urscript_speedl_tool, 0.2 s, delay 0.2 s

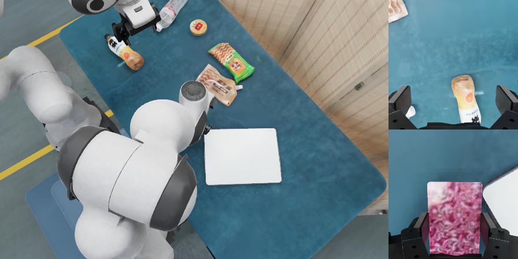R -3 1034 315, 0 100 -2, 86 -1 -50, 51. L -172 767 537, 0 100 2, -84 1 -54, 85. Camera 1089, 0 96 28, 100 0 0

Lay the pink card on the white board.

speedl(in_tool([0.002, 0.103, 0.000, 0.00, 0.00, 0.00]), a=5) # right
rq_move(222) # right
speedl(in_tool([0.000, 0.000, 0.000, 0.00, 0.00, 0.00]), a=5) # left
rq_move(0) # left
